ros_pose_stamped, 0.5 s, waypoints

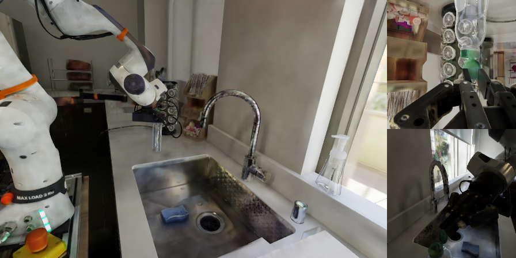R 436 308 250, 44 80 -41, -87 49 1, 17. Camera 169 -626 455, 44 84 -31, 89 -45 6
pose: {position: {x: 0.4362, y: 0.3082, z: 0.2500}, orientation: {x: -0.423, y: 0.726, z: 0.277, w: 0.465}}
gripper: {position: 0.0169}

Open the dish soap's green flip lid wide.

pose: {position: {x: 0.4355, y: 0.2920, z: 0.2490}, orientation: {x: -0.413, y: 0.731, z: 0.267, w: 0.473}}
gripper: {position: 0.0000}
